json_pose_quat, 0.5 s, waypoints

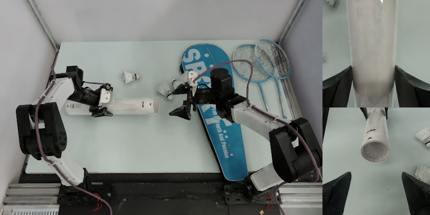R 293 -22 179, 13 97 -22, 99 -13 3, 85. L 326 224 100, 9 -77 -63, -97 7 -23, 63. Camera -183 3 947, 51 2 -86, 0 -100 -2
{"right": {"position": [0.293, -0.022, 0.179], "rotation": [0.404, -0.582, -0.522, -0.475], "gripper": 0.085}, "left": {"position": [0.326, 0.224, 0.100], "rotation": [0.234, 0.578, -0.694, 0.360], "gripper": 0.063}}

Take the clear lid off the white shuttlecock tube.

{"right": {"position": [0.290, -0.024, 0.165], "rotation": [0.406, -0.603, -0.514, -0.455], "gripper": 0.084}, "left": {"rotation": [0.233, 0.578, -0.695, 0.360], "gripper": 0.048}}
